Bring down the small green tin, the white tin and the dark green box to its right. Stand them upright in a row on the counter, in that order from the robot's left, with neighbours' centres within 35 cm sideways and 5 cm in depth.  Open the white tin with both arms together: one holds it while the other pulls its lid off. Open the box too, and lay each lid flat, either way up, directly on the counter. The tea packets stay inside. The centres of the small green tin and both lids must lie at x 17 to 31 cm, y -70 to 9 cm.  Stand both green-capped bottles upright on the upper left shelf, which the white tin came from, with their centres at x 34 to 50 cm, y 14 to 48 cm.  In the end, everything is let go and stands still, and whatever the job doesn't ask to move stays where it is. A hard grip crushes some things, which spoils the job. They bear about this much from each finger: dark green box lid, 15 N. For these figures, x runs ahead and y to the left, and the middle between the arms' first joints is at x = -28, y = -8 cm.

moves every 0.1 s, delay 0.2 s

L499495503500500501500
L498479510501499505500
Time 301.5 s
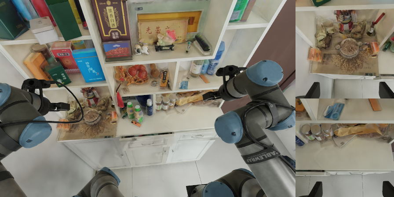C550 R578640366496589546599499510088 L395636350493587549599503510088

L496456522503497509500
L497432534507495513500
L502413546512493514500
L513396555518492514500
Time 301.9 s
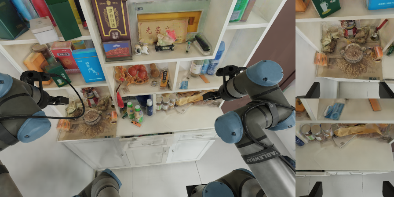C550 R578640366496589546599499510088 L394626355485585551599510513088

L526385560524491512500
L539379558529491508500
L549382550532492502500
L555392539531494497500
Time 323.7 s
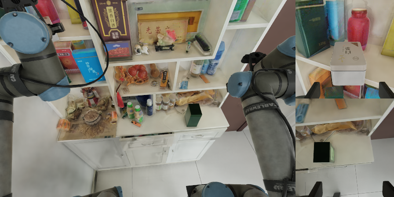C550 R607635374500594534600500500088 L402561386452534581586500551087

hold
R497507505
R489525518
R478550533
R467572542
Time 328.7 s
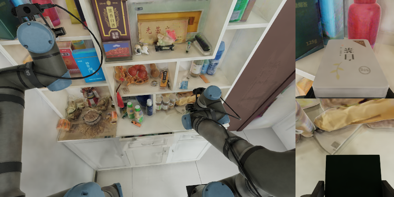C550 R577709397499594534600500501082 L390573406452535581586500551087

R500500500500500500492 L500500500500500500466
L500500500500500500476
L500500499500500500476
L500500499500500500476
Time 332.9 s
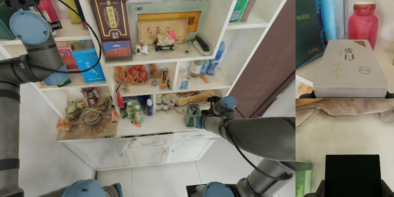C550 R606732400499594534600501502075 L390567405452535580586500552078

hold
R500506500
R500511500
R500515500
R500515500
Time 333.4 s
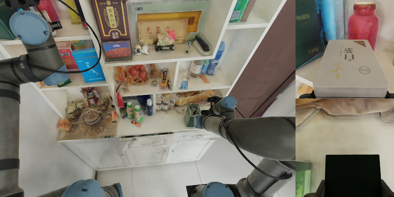C550 R606733400499594534600501503075 L390567405452535580586500552078

R500515500 L500500495
R500514500 L500500490
R500511500 L501500485
R500509500 L501500484
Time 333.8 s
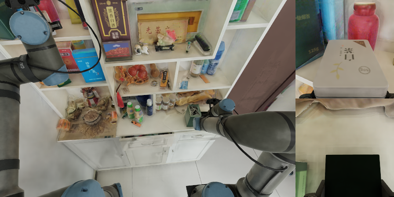C550 R606739400499594534600501503075 L390567405452534580586500552078

R500507500 L501500484
R500506499 L501500484
R500504499 L501500484
L501500484
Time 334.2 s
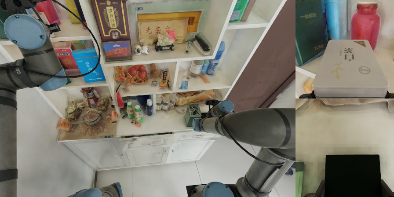C550 R606742400499594534600501503075 L391567399452534581586500552078

R500501500500501500505 L500501484
R500500500500501500505 L501501484
R500500500500500500505 L501501484
L501500485
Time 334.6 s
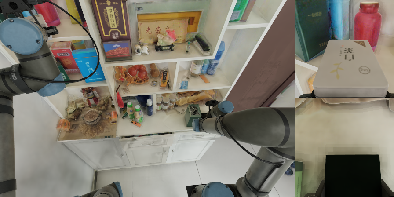C550 R606742400499594534600501502077 L391567394452534581586500552078

L500500489
R501496500 L501500490
R501492500 L501500491
R501490501 L501499490
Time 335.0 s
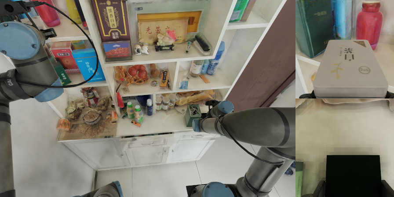C550 R606742400498594534600501503080 L391567389452534581586500552078

R500490501 L500498491
R500491501 L500497492
R500490501 L500497493
R500491501 L500497493
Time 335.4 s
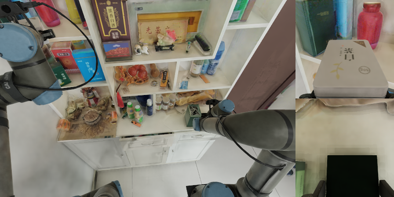C550 R606740400499594533600501502080 L392566386452534581586500552078

R500493501 L501497494
R500491501 L501494493
R500487501 L501491491
R500484501 L501489490
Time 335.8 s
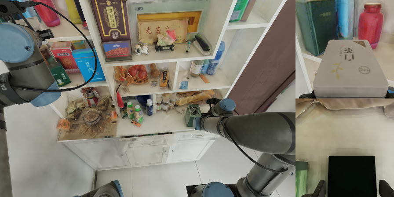C550 R606737400499594533600501502080 L392565384452535580586500552078

R500486501 L500491491
R500491501 L500495494
R500495501 L500497496
hold
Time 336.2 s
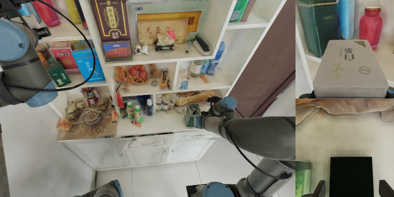C550 R606732400499594534600501502080 L392562381452535580586500552078

hold
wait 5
R500497501
R500488504498500500500
R500475507496500500500
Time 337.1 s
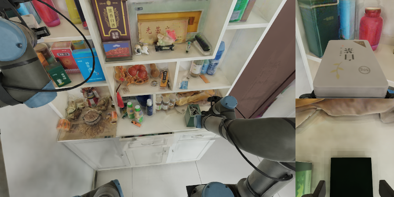C550 R606732400499594534600501502080 L392562381452535580586500551078

R500461509494500500500
R500451506493500499500
R500444502492499499500
R500442497493499499500
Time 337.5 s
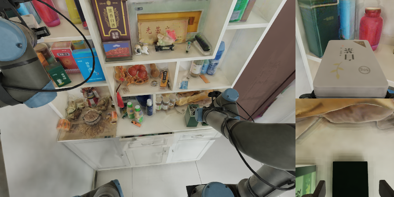C550 R606719403499596527600501502080 L392562381452535580586500551078

R499445494493499500500
R499454492495500500500
R499470493496500500500
R500487496
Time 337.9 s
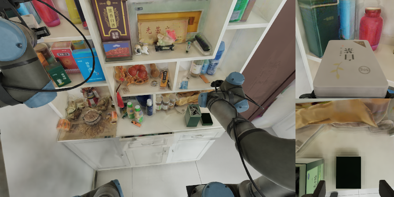C550 R606701401499598519600500503080 L392562381452535580586500552078

R500497499
hold
hold
hold
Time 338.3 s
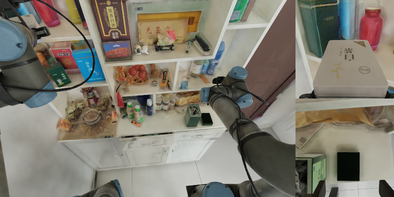C550 R606696400500599517600500503080 L392562381452534580586500551078

L503502501
L513507501
L528514502500502500490
L543521501499503500490
L555526498499505501490
L564529493500505501490
L570532487501506501490
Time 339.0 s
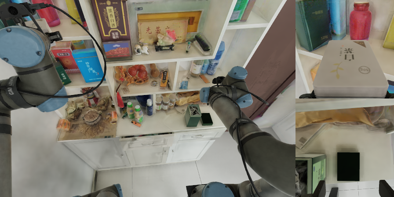C550 R606696400500599517600500503080 L406568381454535582587501549078

L574532481501506501490
L573532474502506502490
L570531467502506502490
L564529462503506502490
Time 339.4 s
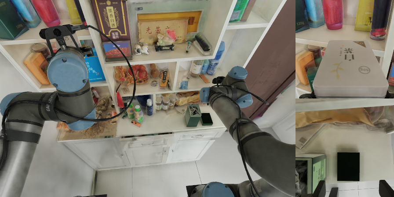C550 R606696400500599517600500503080 L429579376460533585591502542078

L557525461503507502490
L547521462504506502490
L536517466504505501490
L526513473503503501490
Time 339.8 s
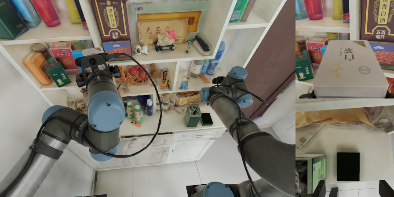C550 R606696400500599517600500503080 L453589363466529589594503535078

L515508483
L507504492
L502503499
L500502500
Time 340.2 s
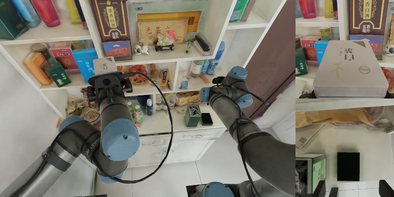C550 R606696400500599517600500503080 L462592354469526592595503531078

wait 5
L503502503
L512507511500501499490
L525515521500502499490
L538524532499503499490
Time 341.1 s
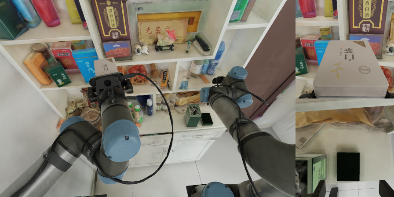C550 R606696400500599517600500503080 L463594355469526591595503531078

L550534540499504500490
L559546545499505499490
L568558547499505499490
L574571546498505499490
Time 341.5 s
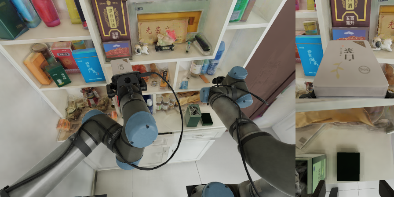C550 R606696400500599517600500503080 L477604367473527592596502528078

L578583543498506499490
L578594537498506499490
L576604530498506499490
L572611521498506499490
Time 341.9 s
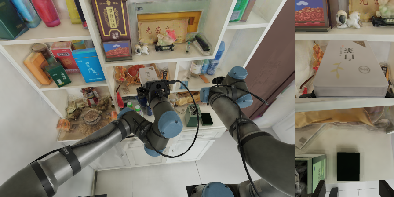C550 R606696400500599517600500503080 L503631384480529593598501521078

L566616511498506499490
L559617502498506499490
L549615495498505500490
L539609489499505500490
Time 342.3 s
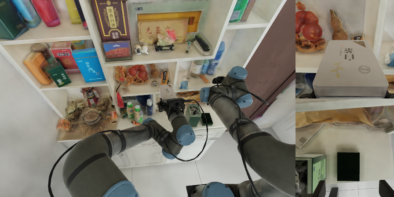C550 R606696400500599517600500503080 L532677392488532594599500512078

L530600485499505500490
L522588483499504499490
L515572483499503499490
L510553486499502500490
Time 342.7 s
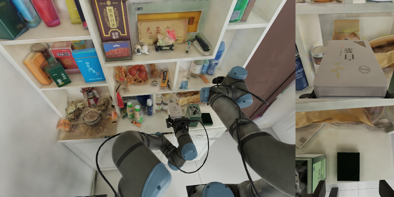C550 R606696400500599517600500503080 L543711388494533594600500507078

L505532491
L502514496
L501504499
hold
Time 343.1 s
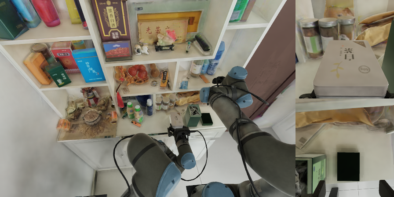C550 R606696400500599517600500503080 L546729383496534594600500504078

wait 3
R491500500
R466501500
R434501497
R409501491
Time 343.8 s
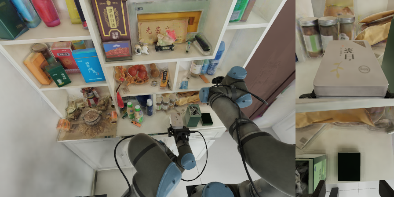C550 R604696400500599517600500503080 L547729383496534594600500504078

R397501483
R397502475
R407502470
R428502471
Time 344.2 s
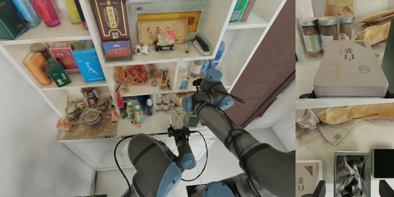C550 R566696394500599517600500503080 L547729383496534594600500504078

R455502479
R481501490
R496501497
hold
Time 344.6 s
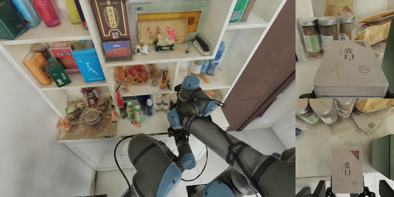C550 R546697386500599517600500503080 L547729383496534594600500504078

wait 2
R501505500500500500508 L500503504
R500510501500500500508 L500506507
R500515501500500500508 L500509510
R500516501 L499509510
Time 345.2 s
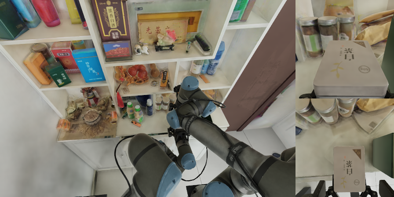C550 R546698386500599517600500503083 L547730384496534594600500504078

R500517501 L499510511
R500516502 L499510511
R501516502 L500511508
R501516502 L500511505
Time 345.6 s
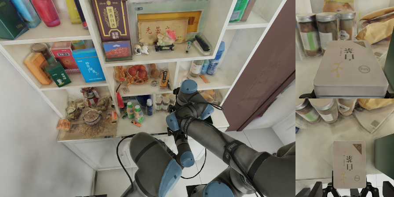C550 R546704386500599517600500503088 L546734388496534594600500504078

R500517502 L500509502
R500517502 L500506501
R500516502 L500505501
R501516501 L500505501
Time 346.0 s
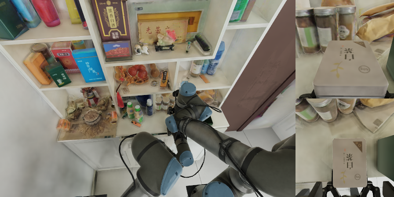C550 R546710387500599517600500503088 L546737389496534594600500504078

R500516501 L500503500
R500517501
R500516502
R500516502
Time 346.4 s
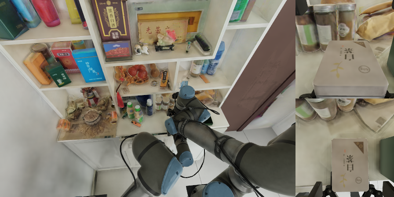C550 R546715387500599517600500503088 L546739389496534594600500504078

R500516502
R500517502
R501516502
R501516502
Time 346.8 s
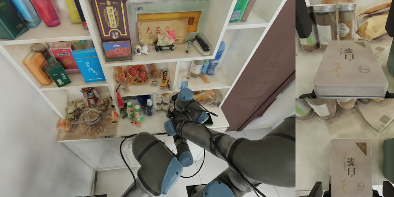C550 R546722388500599517600500503088 L546739389496534594600500504078

R501516502
R500517502
R500514502
R500512502
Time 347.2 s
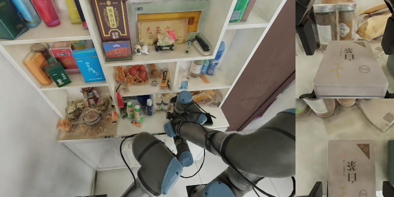C550 R546728389500599517600500503088 L546739389496534594600500504078

R501510501
R501509501
R501506500
R500503500
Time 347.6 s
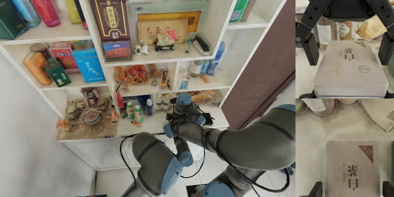C550 R546731390500599517600500503088 L546739389496534594600500504078

R500501500500500500460
R500500500500500500460
R500500500500500500460
R500500500500500500460
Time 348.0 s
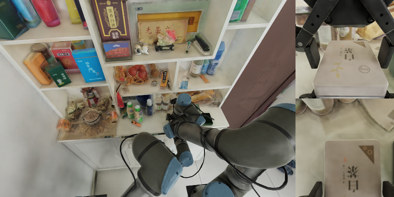C550 R546732390500599517600500503083 L546739389496534594600500504078

R500500500500500500460
R500500500500500500460
hold
hold
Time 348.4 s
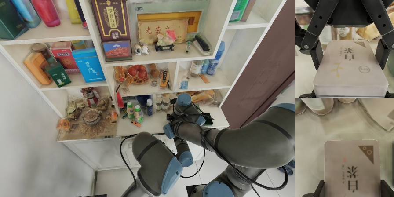C550 R546732390500599517600500503078 L546739389496534594600500504078

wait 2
R500497500
R500494500
R500491500
R500489500
R500487501
R500485501
R500483501
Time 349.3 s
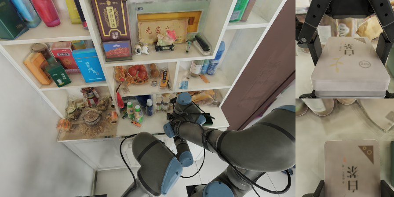C550 R546729390500599517600500503078 L546738389496534594600500504078

R500483501
R500483501
R500484501
R500483501 L500501501500500500514
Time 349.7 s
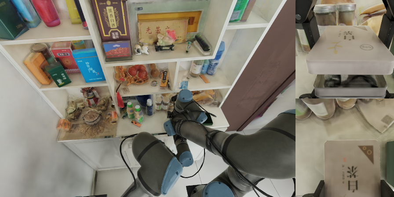C550 R546723390500599517600500503078 L546738389496534594600500504078

R500483501 L500501500500500500510
R500483501 L500501500500500500510
R500483500 L500501500500500500508
R500483500 L500499495
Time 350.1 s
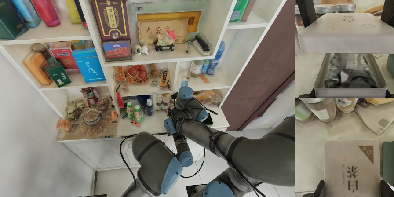C550 R546717390500599517600500503078 L547738389496534594600500504087

R500483501 L500497490
R500484501 L500495486
R500485501 L500493487
R500489500 L500495491
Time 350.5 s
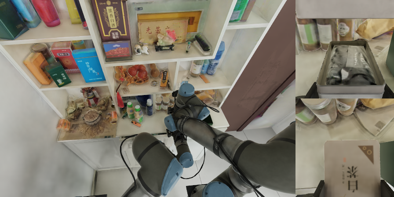C550 R546712390500599517600500503078 L546738387496534594600500504087

R500489501 L500495492
R500489501 L501494492
R500488501 L501493491
R500487500 L501491491
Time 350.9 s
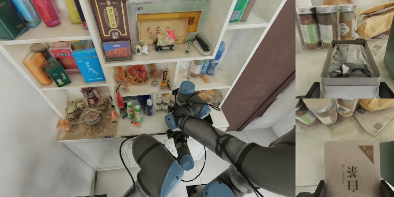C550 R546708390500599517600500503078 L546737384496534594600500504087

R500485500 L500490490
R500483501 L500487489
R500484501 L500487490
R500485501 L501487492
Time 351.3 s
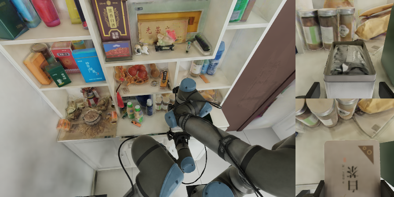C550 R546703390500599517600500503078 L547734380496534594600500504087

R500486500 L501488493
R500491501 L500492496
R500496501 L500495498
L500498500
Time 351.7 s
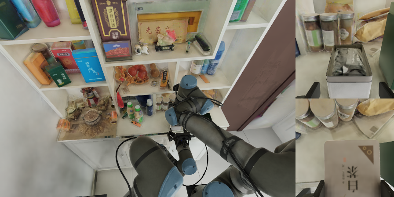C550 R546699390500599517600500503078 L547731377496534594600500504087

L500498500
L500498500
L500498500
hold
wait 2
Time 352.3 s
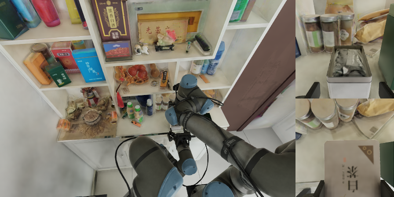C550 R546698390500599517600500503078 L547730377496534594600500504087

hold
R511500504
R540500513501500500490
R578500521502501499490
R607500522502501498490
R617501515502502497490
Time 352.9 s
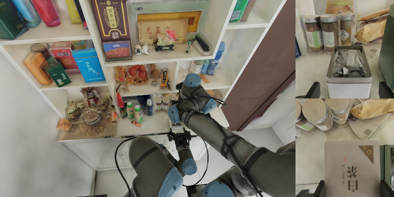C550 R559698394500598518600499503078 L547730377496534594600500504087

R606501505501501497490
R574501499
R534500498
R507500500
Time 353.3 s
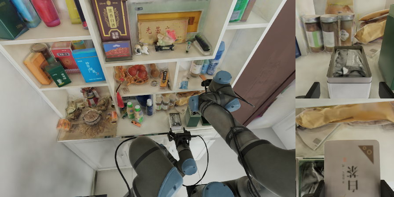C550 R594699399504598520600496501078 L547730377496534594600500504087

hold
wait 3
R508510502
R531535506499500501490
R559567507498500502490
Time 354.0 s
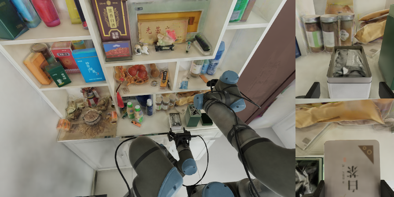C550 R600699399504598520600496501078 L547730377496534594600500504087

R577588500497499503490
R574586491498499503490
R554562488
R525530492
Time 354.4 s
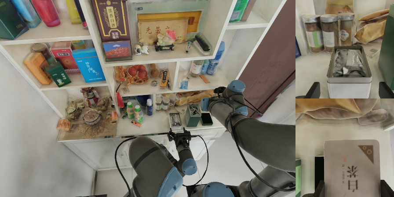C550 R624726400501598518600499502078 L547730377496534594600500504087

R506508497
hold
hold
hold
